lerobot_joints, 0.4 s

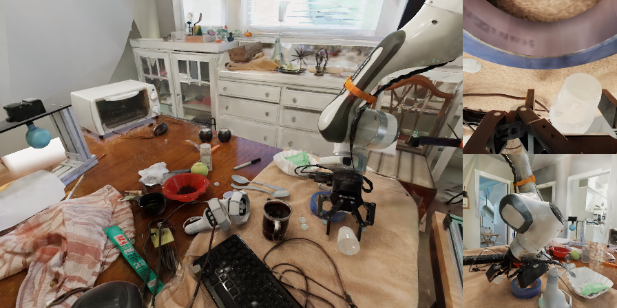R joints -20 18 4 -145 46 127 -162, 342 31 27, -18 67 -72, -97 -26 0, 66. Camera 362 531 528, 46 -72 -51, -85 -53 -1
{"j1.pos": -20.1, "j2.pos": 18.3, "j3.pos": 3.7, "j4.pos": -145.2, "j5.pos": 45.6, "j6.pos": 126.7, "j7.pos": -161.6, "grip.pos": 78}

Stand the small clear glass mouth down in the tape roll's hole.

{"j1.pos": -20.0, "j2.pos": 17.5, "j3.pos": 3.7, "j4.pos": -145.7, "j5.pos": 45.4, "j6.pos": 126.8, "j7.pos": -161.4, "grip.pos": 78}
